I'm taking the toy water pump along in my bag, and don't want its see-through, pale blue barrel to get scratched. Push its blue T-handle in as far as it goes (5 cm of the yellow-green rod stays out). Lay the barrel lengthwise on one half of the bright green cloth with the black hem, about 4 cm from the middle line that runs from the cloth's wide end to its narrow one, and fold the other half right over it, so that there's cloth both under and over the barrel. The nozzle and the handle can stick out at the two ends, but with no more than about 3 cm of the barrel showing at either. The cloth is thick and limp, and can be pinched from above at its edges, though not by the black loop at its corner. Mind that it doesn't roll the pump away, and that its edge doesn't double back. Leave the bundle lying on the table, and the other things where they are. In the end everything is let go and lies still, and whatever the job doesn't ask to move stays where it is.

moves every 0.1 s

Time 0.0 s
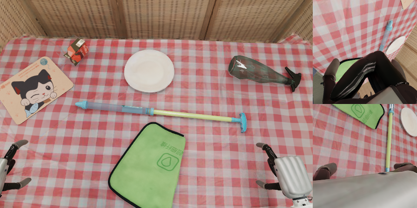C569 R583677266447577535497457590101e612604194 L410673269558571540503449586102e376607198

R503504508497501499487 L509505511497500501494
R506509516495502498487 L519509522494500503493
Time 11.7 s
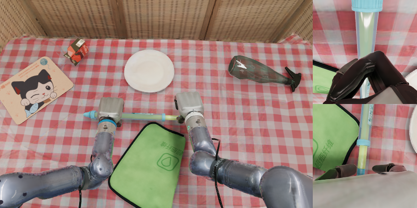C569 R525697313467594495494503600030e560599245 L472708313535594499502501600021e434617246

R470499494501492499510 L498499485500487501490
R472498495501493500506 L499500486500489501490
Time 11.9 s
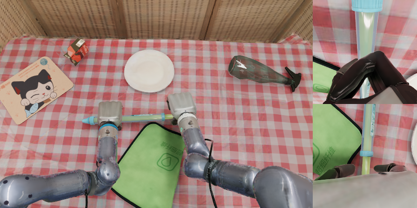C569 R518697312468595494488503599034e557599246 L472708310535594501493501600021e436618245

R473498495501493500511 L499499487500489500490
R470498495501492499510 L498499485500487500490
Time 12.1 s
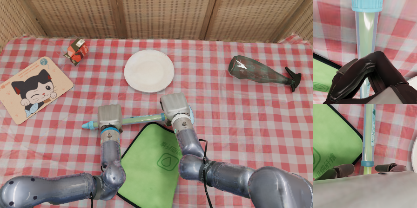C569 R512696311469595493483502599039e555599246 L472708307535594504485501599021e439619245

R472498495501493500507 L500499487501489501490
R475498496501493500511 L500499488501490501490
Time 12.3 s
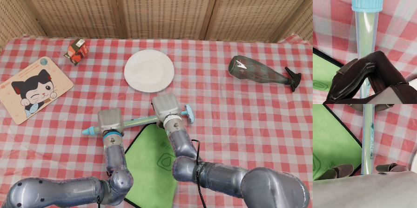C569 R506696310469595491478502597043e552600246 L473708304534594507478501598021e441621244

R478499497501494499510 L497499489500490501490
R479499497501494499506 L497499490500491500490
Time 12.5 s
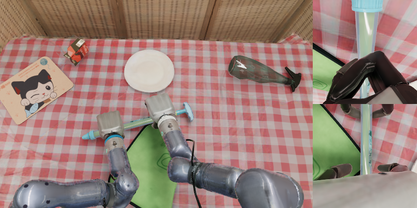C569 R503696310470595491474501597047e551600246 L472708302533594508473501596021e443622243

R484499497501496500500 L498499493501493500490
R492499500 L498499496501495501490e510496501
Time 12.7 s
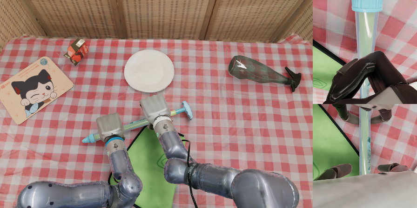C569 R498696309470595490471501596047e549600246 L473708300534594510468501595021e445622243

R494502501501498500507 L497499499e508494502
R495504501501498500507 L497498502
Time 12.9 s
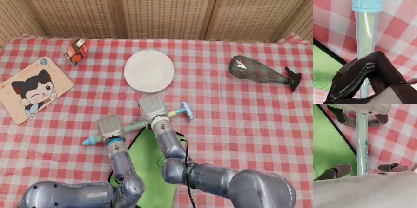C569 R496696309470595490469500595050e548601246 L473708299533594510467501594021e447621243

R495506499500499500506 L496498503
R497505500 L497498502
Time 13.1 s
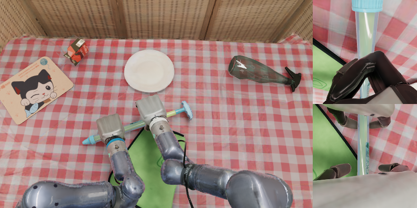C569 R495697308470595490468500595051e547602246 L473708300533594510467501594021e447621243

R497504500500499499500 L497498502
R497503500 L497499502
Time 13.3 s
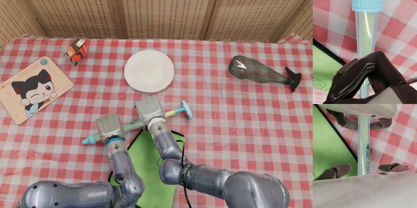C569 R494698308470595490467500594051e547603245 L472708300533594511467501594021e447621243

R497503500500499500500 L498499501
R498503501 Le503494503
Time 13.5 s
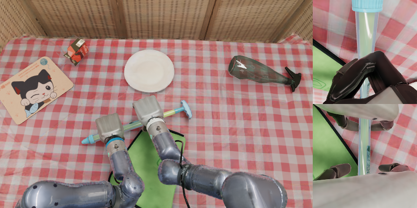C569 R493698308471595489466500594051e546603245 L472708300532594511467501594021e447621243

R501502501 Le503494503
R502501502
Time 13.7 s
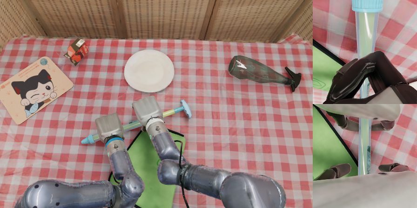C569 R492698308470595489466500594052e546604245 L472708300532594511466500594021e448620244

R503500502
R503500501
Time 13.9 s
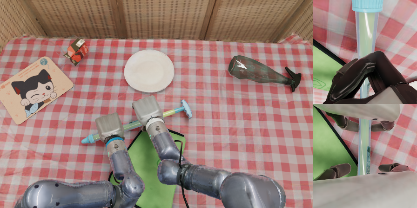C569 R492699308470595489466500594052e546604245 L472708300532594511467500594021e448620244

R503500501
R503500502
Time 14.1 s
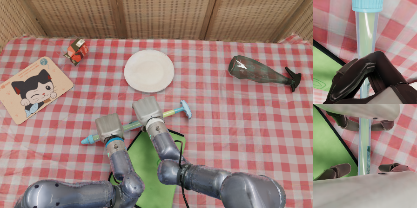C569 R492699308470595489466500594052e546604245 L472708300532594511466501594021e448620244

R502500502
R502500501
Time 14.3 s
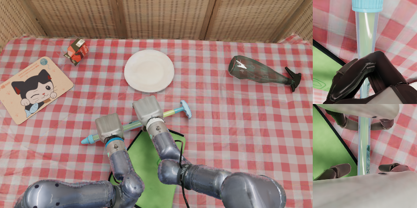C569 R493699308470595489466500594052e546604245 L472708300532594511466500594021e448620244

hold
hold
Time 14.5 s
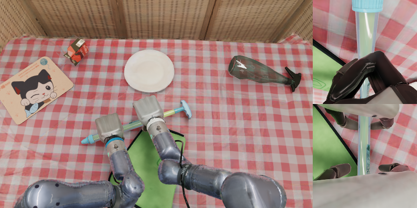C569 R493699308470595489467500594052e546604245 L472708300532594511466500594021e448620244

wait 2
R501507500
R502513500
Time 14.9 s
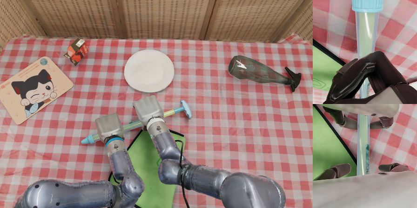C569 R493699309470595490467500594052e546605245 L472708300532594511466500594021e448620244

R503515499
R502509499
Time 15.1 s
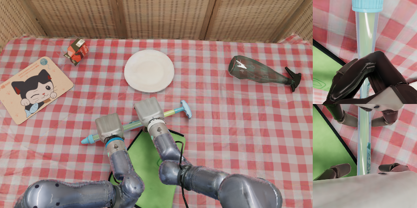C569 R494702308470595489467500594052e546607244 L472708300532594511466500594021e448620244

R501507499501500499500
R501508499
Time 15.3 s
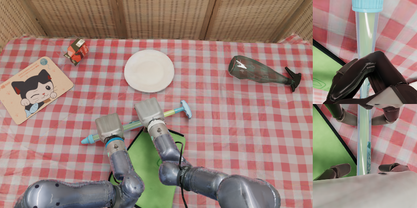C569 R494704308471595490467499594052e546609244 L472708300532594511466500594021e448620244

R502509499
R502508501
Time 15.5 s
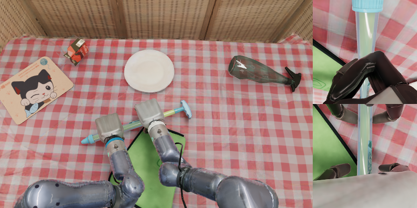C569 R494705308471595491467499594052e545610243 L472708300532594511466500594021e448620244

R501508500
R501508499
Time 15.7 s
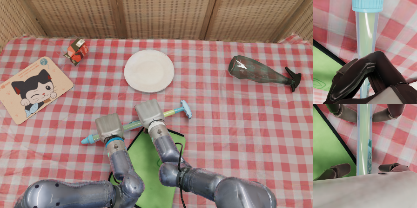C569 R494706308471595491467499594052e545611243 L472708300532594511466500594021e448620244

R501505499499500500460
R501503499500500500460
